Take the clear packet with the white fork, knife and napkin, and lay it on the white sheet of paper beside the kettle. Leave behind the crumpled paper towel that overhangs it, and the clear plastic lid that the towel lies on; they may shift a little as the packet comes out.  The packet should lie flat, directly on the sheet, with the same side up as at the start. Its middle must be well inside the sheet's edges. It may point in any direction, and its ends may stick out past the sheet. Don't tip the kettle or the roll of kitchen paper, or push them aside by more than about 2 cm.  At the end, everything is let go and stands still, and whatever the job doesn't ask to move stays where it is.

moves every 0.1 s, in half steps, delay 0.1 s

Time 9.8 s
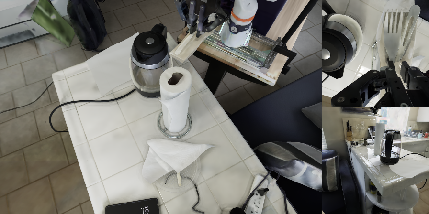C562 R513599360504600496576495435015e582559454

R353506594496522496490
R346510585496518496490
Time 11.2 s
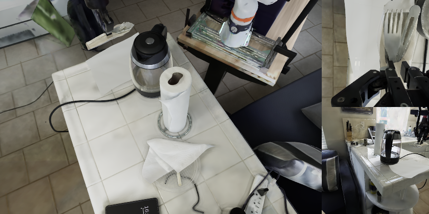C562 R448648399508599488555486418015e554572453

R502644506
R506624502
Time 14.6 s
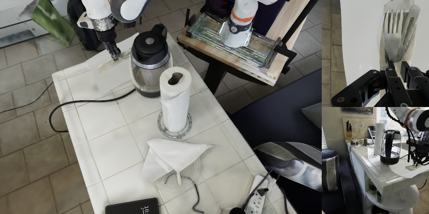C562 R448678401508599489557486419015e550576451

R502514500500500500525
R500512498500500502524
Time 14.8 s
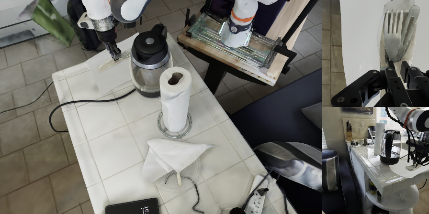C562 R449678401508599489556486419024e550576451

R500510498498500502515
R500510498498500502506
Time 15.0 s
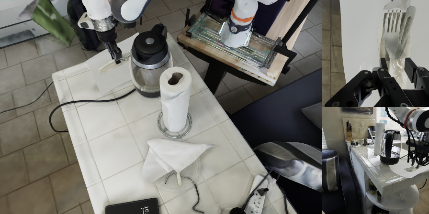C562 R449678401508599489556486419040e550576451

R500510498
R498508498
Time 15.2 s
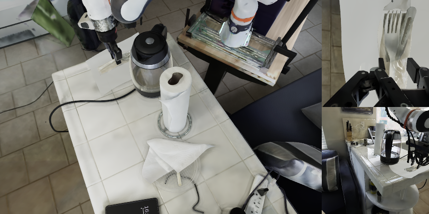C562 R449679401509599489556486419040e550576451

R498506496
R498502496
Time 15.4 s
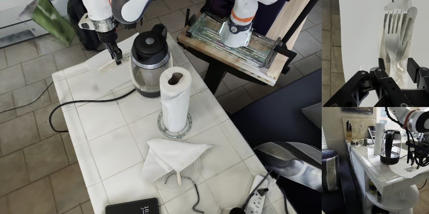C562 R449679401508599489557486419040e550576451

hold
hold
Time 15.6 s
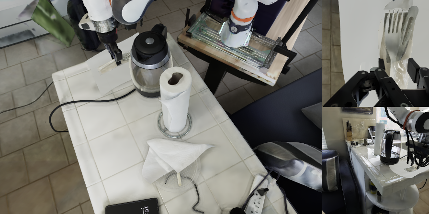C562 R449680401507599489557486419040e550576451

hold
R500496500500500498522
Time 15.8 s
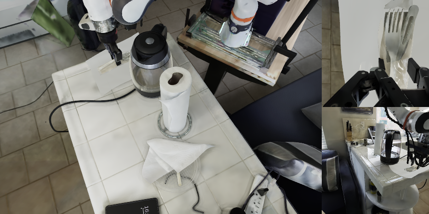C562 R449680401507599488557486419040e550576451

R500492500500500498522
R498474502500500498519
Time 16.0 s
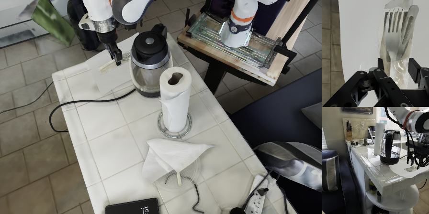C562 R449680401507599488557486419052e550576451

R498456504500500498510
R495422510
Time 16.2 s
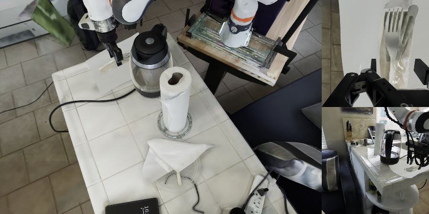C562 R448678401507599488557486419062e551575451

R495396514
R493392517
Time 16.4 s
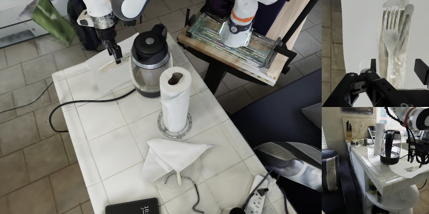C562 R448672401507599487557486419062e552574452

R493402519
R497438516
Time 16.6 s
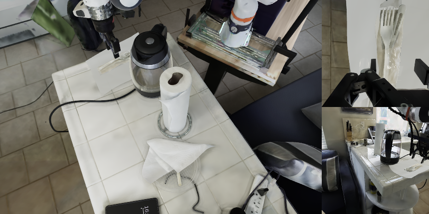C562 R447663401506599486557485419062e553572454

R497470512506502498500
R499492510506502498500
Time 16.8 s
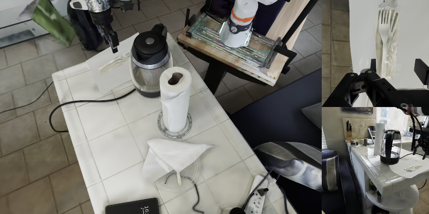C562 R447659402506599485557485419062e554572454

R499502510506502496500
R499502510506502496500
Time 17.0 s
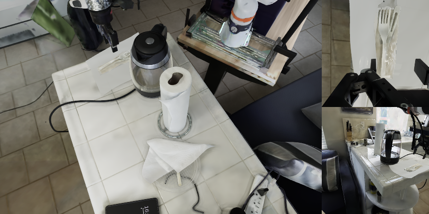C562 R447659402506599485557485419062e554571454

R499502510506502496500
R495500508506502498500
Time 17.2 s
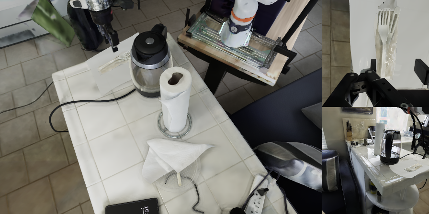C562 R448660403507599486557485419062e554571454

R492500503
R492502499
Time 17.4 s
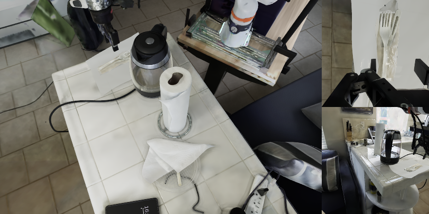C562 R448659403508599487557485419062e554572454

R494504496
R498504496
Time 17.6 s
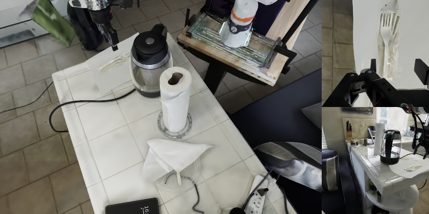C562 R447659403508599488556486419062e553572454

hold
hold
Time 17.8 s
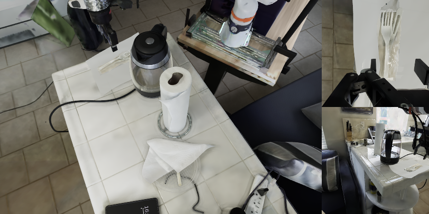C562 R447660403508599488556486418062e553573454

hold
hold
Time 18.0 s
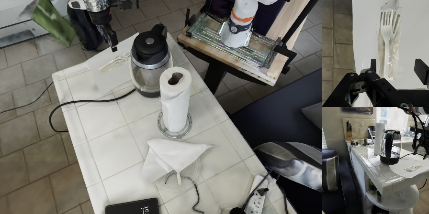C562 R447660403508599488556486418062e553573453

hold
hold
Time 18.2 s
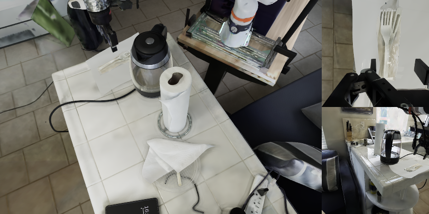C562 R447660403508599488556486418062e553573453

hold
hold
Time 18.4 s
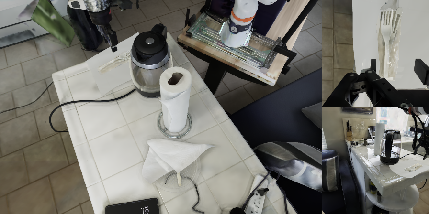C562 R447660403508599488556486418062e553573453

hold
hold
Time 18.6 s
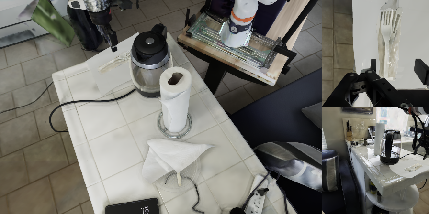C562 R447660403508599488556486418062e553573453

hold
hold
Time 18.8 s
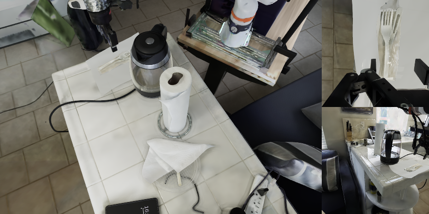C562 R447660403508599488556486418062e553573453

hold
hold
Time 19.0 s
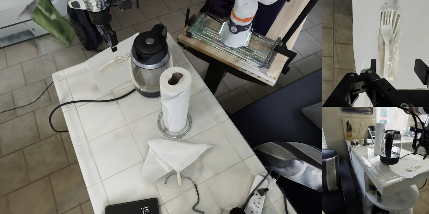C562 R447660403508599488556486418062e553573453

hold
hold
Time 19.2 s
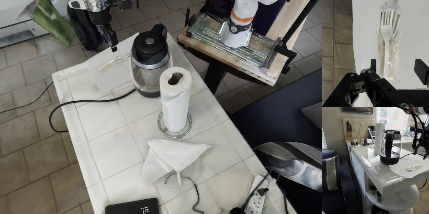C562 R447660403508599488556486418062e553573453

done
